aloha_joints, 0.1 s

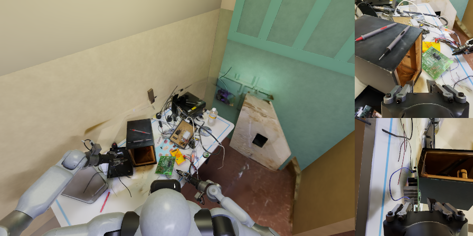R joints -78 36 8 121 -60 11 -4, 398 -63 64, 63 74 -23, 6 25 97, 29. L joints 34 27 -1 -118 -80 23 43, 399 269 269, 41 -58 -71, -82 -58 0, 28. Camera -116 -17 1161, 69 -4 -72, -4 -100 2
[0.590, 0.470, -0.019, -2.059, -1.404, 0.401, 0.751, 0.31, -1.363, 0.630, 0.148, 2.120, -1.049, 0.199, -0.070, 0.32]

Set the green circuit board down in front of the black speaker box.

[0.590, 0.470, -0.019, -2.059, -1.404, 0.401, 0.751, 0.32, -1.361, 0.632, 0.144, 2.118, -1.049, 0.201, -0.072, 0.33]
